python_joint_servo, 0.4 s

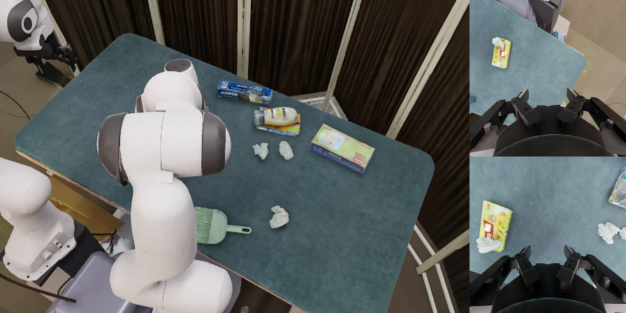R joints 18 14 12 -130 -10 142 -39, 462 2 113, 0 -6 -100, 52 -85 6, 74. L joints 11 -20 15 -141 6 122 128, 386 443 282, 0 1 -100, -48 88 0, 85. Camera -131 -466 1179, 47 25 -84, 48 -88 1
right.servo_j([0.315, 0.240, 0.203, -2.276, -0.173, 2.475, -0.688])
right.gripper.move(0.074)
left.servo_j([0.187, -0.349, 0.264, -2.462, 0.111, 2.122, 2.227])
left.gripper.move(0.085)

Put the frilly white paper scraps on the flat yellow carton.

right.servo_j([0.215, 0.257, 0.185, -2.257, -0.104, 2.489, -0.879])
